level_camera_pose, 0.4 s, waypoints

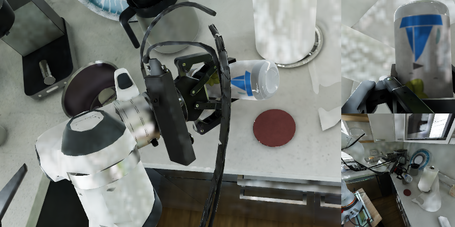R -74 514 329, 80 37 47, 0 79 -62, 62. Camera 701, -32 83 45, 94 35 0
R482628332580537547500579438062

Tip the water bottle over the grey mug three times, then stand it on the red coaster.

R482628333579538548472592473021
